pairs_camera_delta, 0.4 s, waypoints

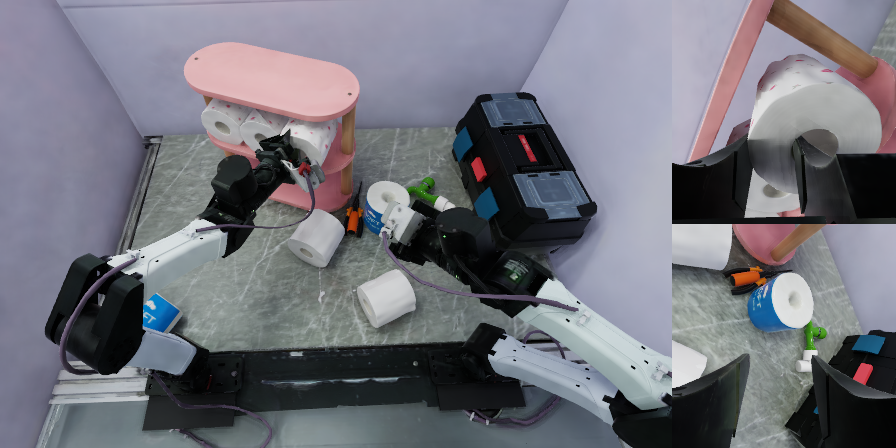R 150 4 747, -47 -40 79, 46 -87 -16, 55. L -90 -179 775, 58 -72 37, 44 66 60, 32. Camera 860, 1 -53 -85

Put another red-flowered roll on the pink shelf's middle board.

R: position x=+0 y=+0 z=+0 rotation rx=-0.1 ry=+0.0 rz=+0.0 grip=-1 | L: position x=+12 y=-22 z=+16 rotation rx=+1.4 ry=+0.6 rz=-0.8 grip=-32
